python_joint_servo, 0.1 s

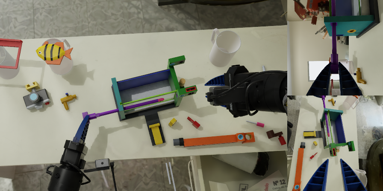R joints -75 -85 74 -112 72 -40 24, 410 -141 252, 24 56 -79, 92 11 36, 27. L joints -7 50 -71 -89 -100 66 38, 355 211 100, 97 -25 0, 0 1 -100, 16. Camera 138 31 1125, 28 1 -96, 2 -100 0
right.servo_j([-1.309, -1.481, 1.284, -1.960, 1.253, -0.700, 0.421])
right.gripper.move(0.027)
left.servo_j([-0.129, 0.876, -1.241, -1.548, -1.753, 1.155, 0.665])
left.gripper.move(0.016)

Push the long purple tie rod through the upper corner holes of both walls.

right.gripper.move(0.028)
left.servo_j([-0.142, 0.828, -1.236, -1.556, -1.733, 1.135, 0.718])
left.gripper.move(0.000)
